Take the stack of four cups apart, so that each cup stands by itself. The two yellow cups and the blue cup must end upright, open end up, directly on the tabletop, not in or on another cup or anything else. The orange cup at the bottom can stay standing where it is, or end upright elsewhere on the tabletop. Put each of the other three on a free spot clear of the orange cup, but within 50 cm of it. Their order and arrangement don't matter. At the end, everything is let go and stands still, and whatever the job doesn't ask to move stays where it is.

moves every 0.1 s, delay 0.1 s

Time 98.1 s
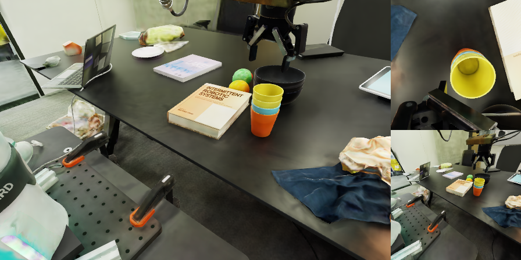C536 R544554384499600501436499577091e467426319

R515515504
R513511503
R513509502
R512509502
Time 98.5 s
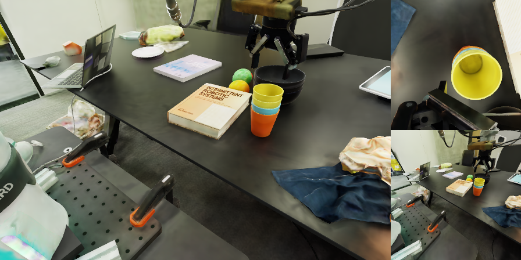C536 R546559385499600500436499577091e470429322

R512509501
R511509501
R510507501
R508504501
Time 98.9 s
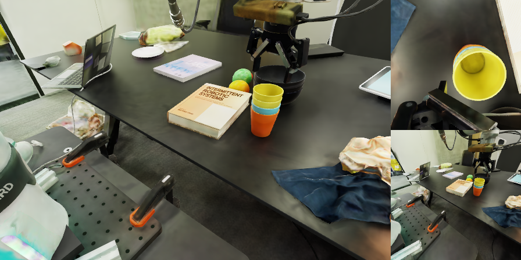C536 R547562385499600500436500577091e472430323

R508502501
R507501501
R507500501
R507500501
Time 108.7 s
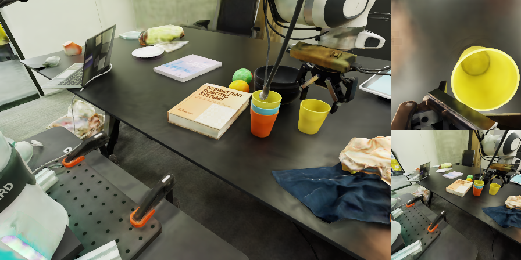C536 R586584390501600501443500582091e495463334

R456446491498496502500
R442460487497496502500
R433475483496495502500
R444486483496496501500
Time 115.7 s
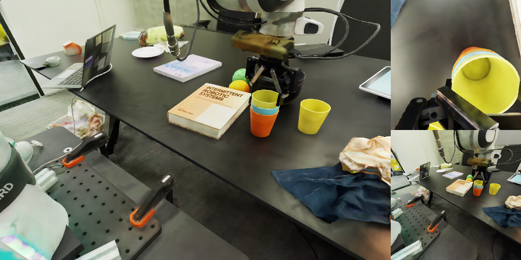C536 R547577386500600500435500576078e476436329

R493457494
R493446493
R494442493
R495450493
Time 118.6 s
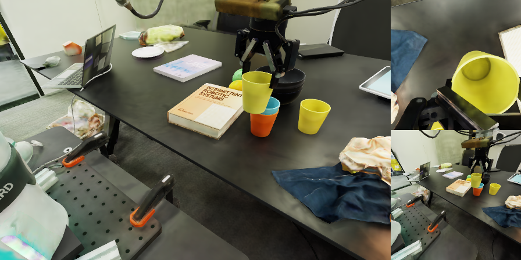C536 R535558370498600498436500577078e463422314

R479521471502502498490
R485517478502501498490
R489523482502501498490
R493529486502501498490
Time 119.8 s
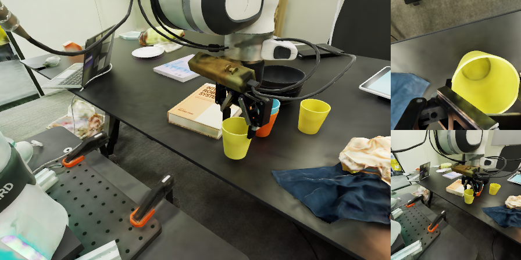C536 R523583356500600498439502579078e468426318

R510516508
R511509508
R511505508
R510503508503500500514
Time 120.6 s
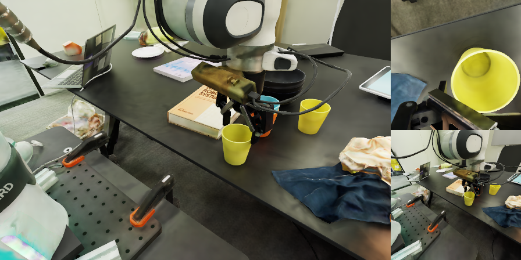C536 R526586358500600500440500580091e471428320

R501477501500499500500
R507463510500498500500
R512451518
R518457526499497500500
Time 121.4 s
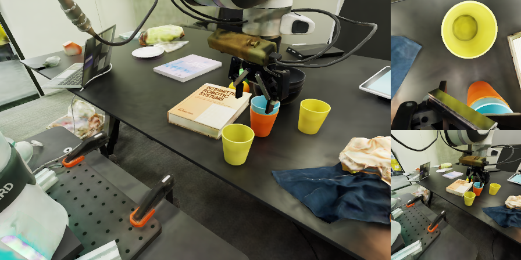C536 R535572370501600503438499578091e468426318

R522506530497497501500
R519507526497498501500
R516507521497498501500
R513505517497498501500
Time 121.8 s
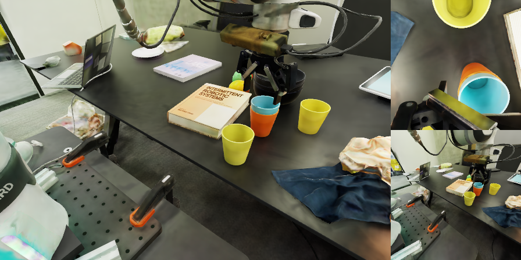C536 R541572379501600503436499577091e472430323

R510503514497499501500
R507502511497499501500
R506502509497499501500
R505501508497499501500
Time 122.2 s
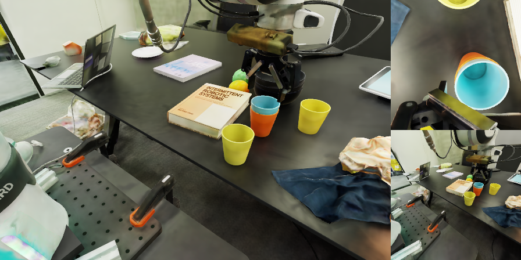C536 R545573383501600502435499576091e474433326

R504501508497499501500
R504501508497499501500
R502501505
R500501503
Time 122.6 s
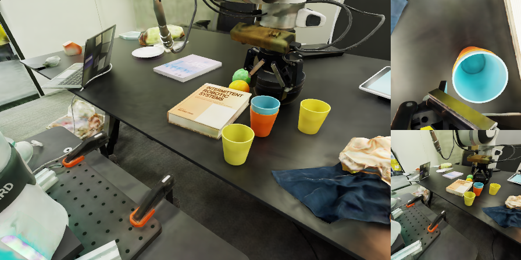C536 R547573385500600502435499576091e475434327

R499501501
R498501500
R498501499
R497501499
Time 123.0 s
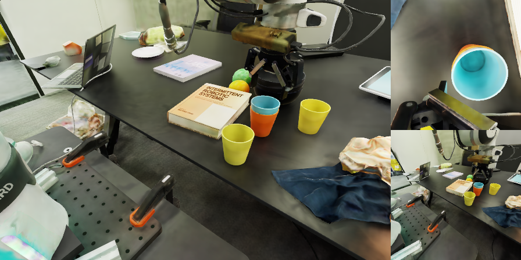C536 R547573386500600502435499576091e476435327

R498500499
hold
R501500497
R502500497
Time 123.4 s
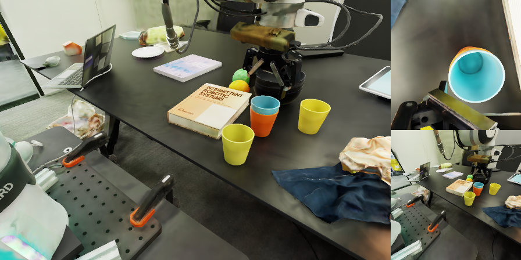C536 R546573386499600500434499575091e476435328

R502500498
hold
hold
hold
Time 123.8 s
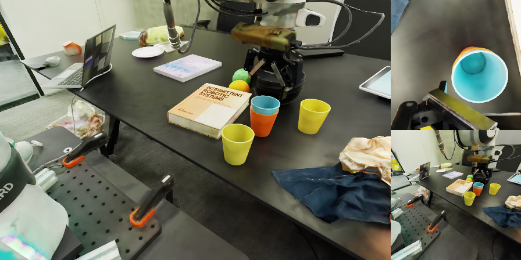C536 R547573386500600500434500575091e476435328

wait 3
R500510500
R501520500
R501526500
R503530502
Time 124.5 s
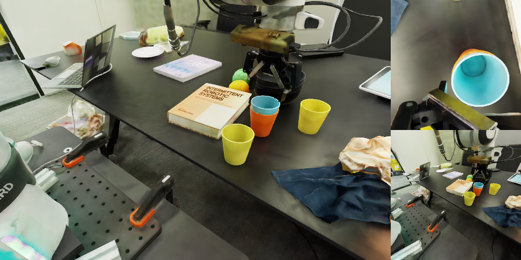C536 R546576385499600499434500576091e476436329

R504522503
R504513504
R504505504
R503500504503500498500
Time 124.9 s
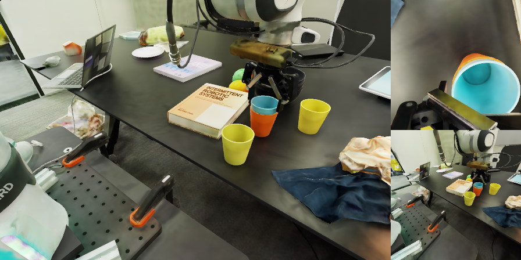C536 R547582385499600498434501575091e478440331

R502499503
hold
R498500500
R497501499
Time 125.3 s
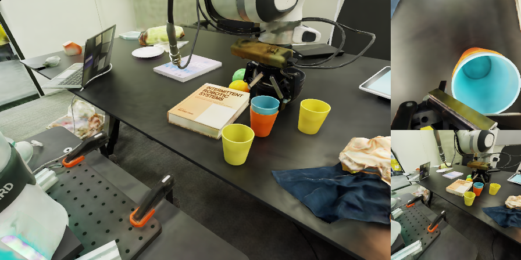C536 R548582386501600499434501575091e479440331

R496501499501500501460
R496501499500500501460
R497500499500500501460
R498499499500500501460
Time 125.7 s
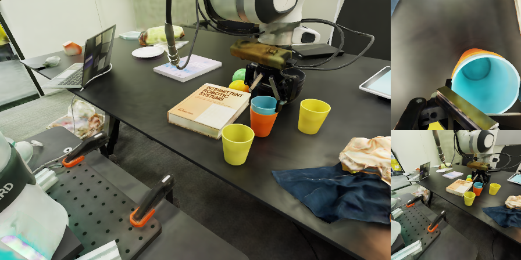C536 R548582386501600500435501576078e479440331

R498499499500500501460
R498499499500500501460
R498499499
R498499499
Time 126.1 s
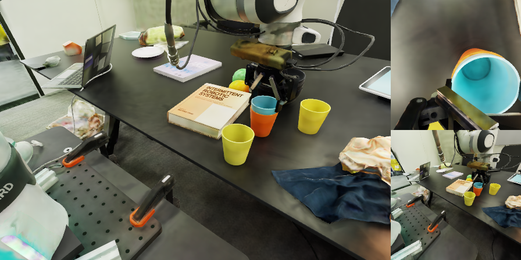C536 R547582386500600500435500576078e478439331

R498499499
R498499499
R496493498
R494486496
R494471495
R495457495499500501490
R497446496
R499441496
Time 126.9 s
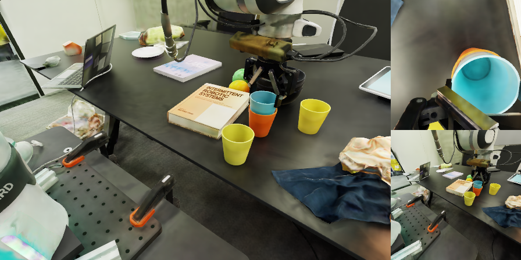C536 R546574386499600500435499576078e476436328

R501450497
R502460496500499498490
R502476495
R502488494
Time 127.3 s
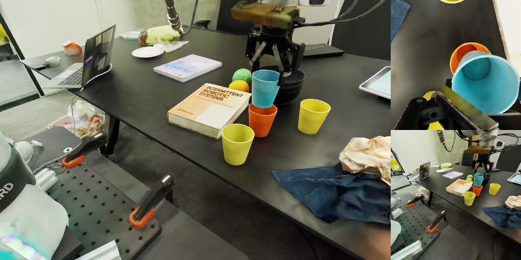C536 R546562387499600501435498576078e472430324

R502495494
R503497495
R504497496
R505497496
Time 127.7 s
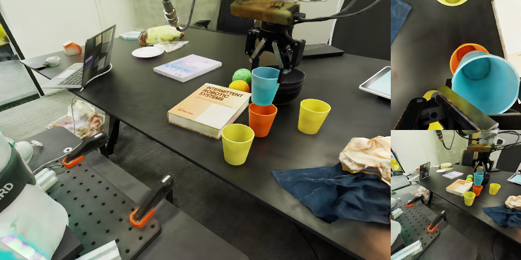C536 R545561386499600501435498576078e471429323

R504497497
R502497499
R500498501
hold
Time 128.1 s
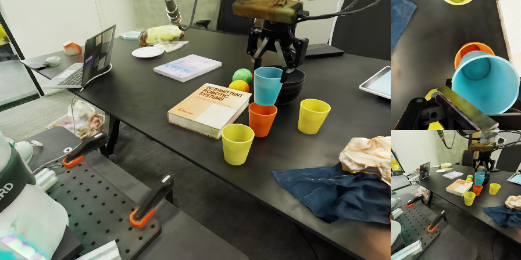C536 R547560385500600500434500575078e471429322

hold
hold
hold
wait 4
R511501491500503500490
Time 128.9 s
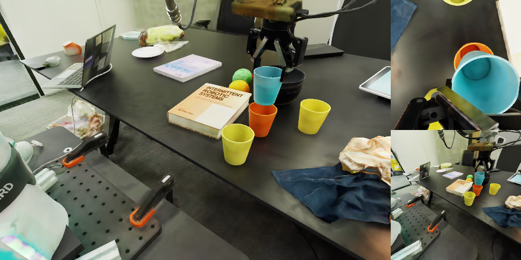C536 R546560385500600500434500575078e470429322

R522501481500505500490
R532502472500507500490
R537503468500508500490
R538505470500507501490
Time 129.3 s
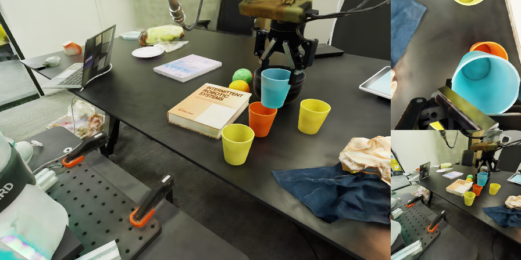C536 R551560379501600499438501579078e471429321

R537512473501506501490
R537519476501506501490
R537525477502505501490
R534535482502505501490
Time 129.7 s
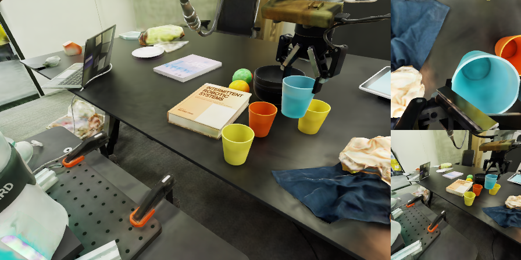C536 R562562367501600498446503584078e476431320

R531542486503505501490
R529547490503505500490
R523552496503504500490
R519555500503503500490
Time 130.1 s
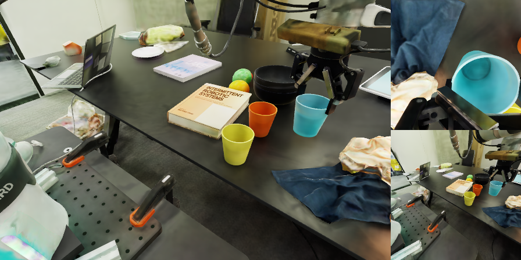C536 R568570361500600497451502587078e482436321

R515545504503501499490
R512539506503500499490
R510533508503499499490
R509523508504499499490
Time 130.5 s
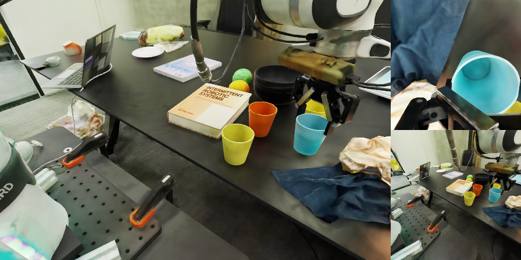C536 R570582360499600496454503589078e487443324

R508516508504499499490
R508510508504499500490
R507507507504499500490
R507506507504499500514
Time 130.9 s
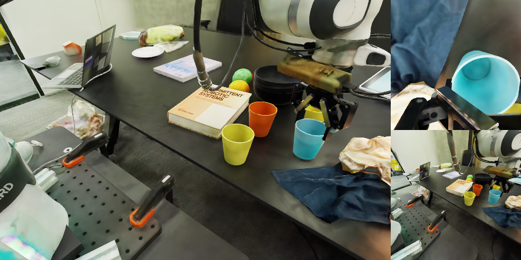C536 R570586360500600496454503589078e489445326

R505506506504499500513
R505506504503499500513
R504505502502499500508
R502488501
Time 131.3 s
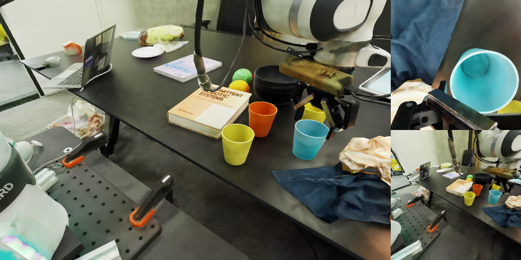C536 R572586361500600499453501588091e489446325

R501472501
R499448501
R495428499
R492423496
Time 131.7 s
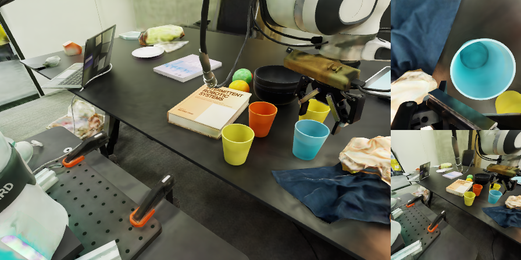C536 R574581363501600501453500588091e488444324

R490425493
R488449490497500501500
R487472489496500501500
R487489489496500501500
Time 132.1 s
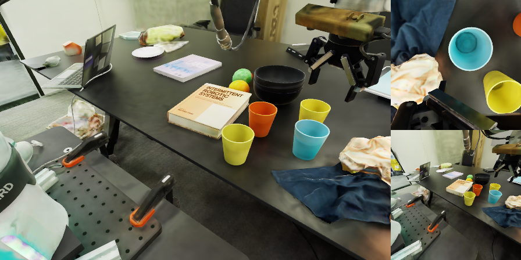C536 R575560364501600504453497588091e483436319

R487498488496500501500
R487498489496500501500
R489497490496500501500
R490495492497501500500
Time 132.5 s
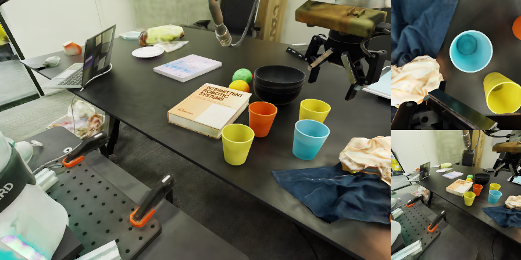C536 R574561363500600502452498588091e482435319

R492494495
R495494497
R497496498
hold
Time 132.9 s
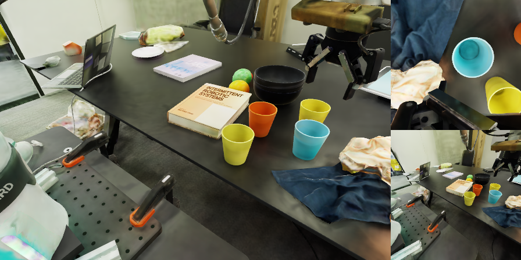C536 R572560362500600500453500588091e480433319

hold
R501502501
R502502501
R502502502
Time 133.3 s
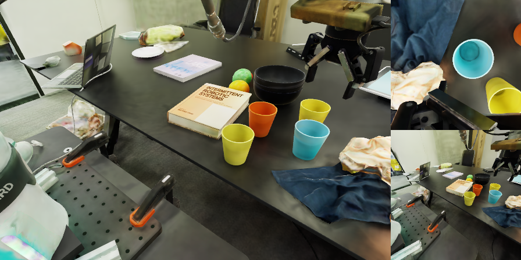C536 R571560361500600500453500588091e479433318

R502502502
R502502502
R502502502
R502502502
R502502502
R502502502
R502502501
R502501501
R503500502
R503500502
R503500501
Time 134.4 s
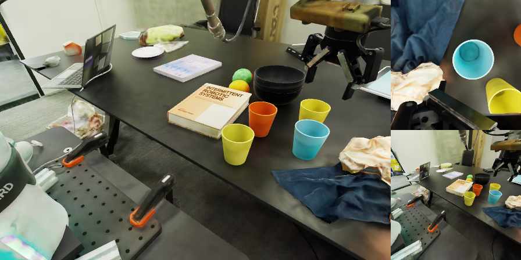C536 R572560361500600500453500588091e480433319

hold
hold
hold
hold
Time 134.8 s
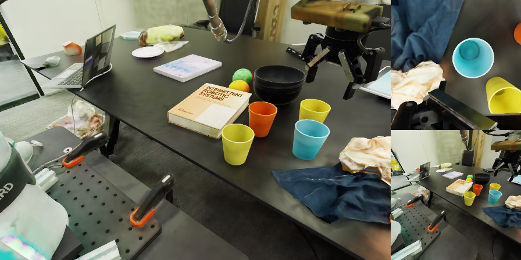C536 R572560362500600500453500588091e480433319

hold
hold
hold
hold
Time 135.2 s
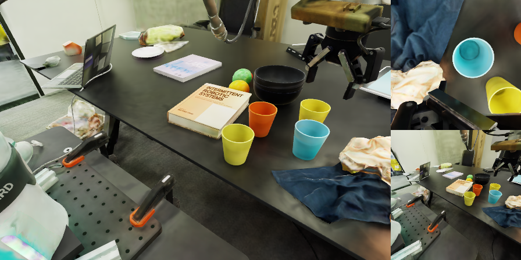C536 R572560362500600500453500588091e480433319

hold
hold
hold
hold
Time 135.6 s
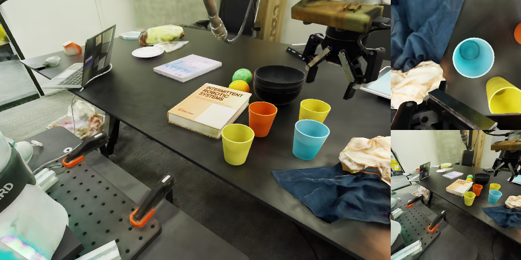C536 R572560361500600500453500588091e480433319

hold
hold
hold
hold
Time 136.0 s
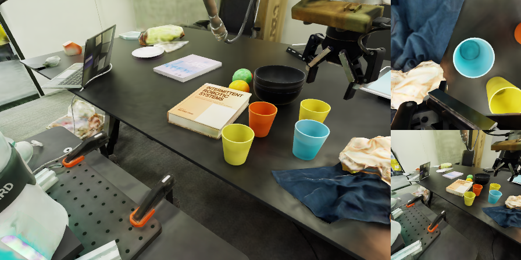C536 R572560361500600500453500588091e480433319

done
